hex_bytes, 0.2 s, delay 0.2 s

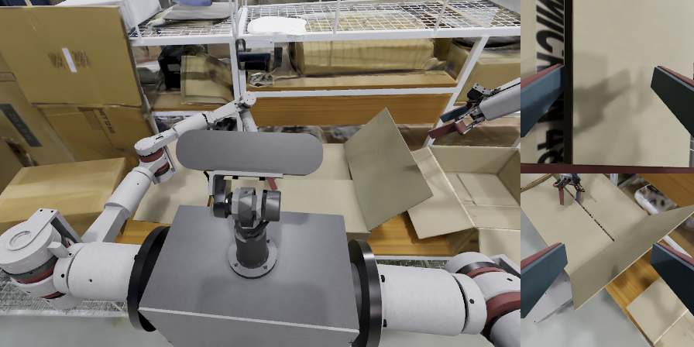R 422 397 553, -48 76 43, 66 0 75, 78. L 30 722 659, 36 74 -57, -3 -60 -80, 77. Base. Head 0 47. Camera 981, -2 70 71, 100 3 0

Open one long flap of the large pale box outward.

8008008008008008000037EE83F82A800800800000800800800800800
